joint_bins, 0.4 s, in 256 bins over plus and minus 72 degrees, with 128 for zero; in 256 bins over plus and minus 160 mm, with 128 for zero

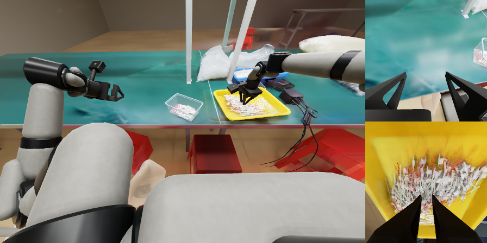R joints -74 47 -71 -76 -1 12 -74, 563 -264 41, 1 0 -100, 99 13 1, 22. L joints -3 49 38 -132 36 87 -33, 520 381 132, 69 -15 -70, -21 -98 0, 89. Torso joints 438. Base. Camera 63 63 424, 69 0 -72, -1 -100 -2

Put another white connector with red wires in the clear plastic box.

129 128 128 128 128 128 129 0 128 128 128 128 128 128 128 252 128 128 128 128
